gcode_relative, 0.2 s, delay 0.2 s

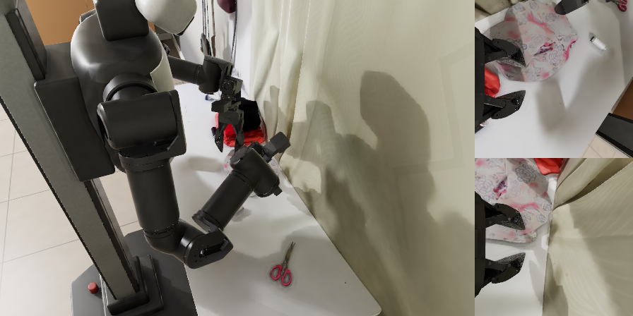R 389 -68 26, 49 16 -86, 15 -98 -9, 51. L 306 152 25, -23 -37 -90, -72 68 -9, 51. Camera -14 -755 931, 26 67 -70, 93 -37 0

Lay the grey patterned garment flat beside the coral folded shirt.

T1 G91 G1 X0.1 Y-0.2 Z-1.4 A0.0 B0.0 C0.0 S49.8
T2 G91 G1 X-0.3 Y0.2 Z-2.1 A0.0 B0.0 C0.0 S50.0
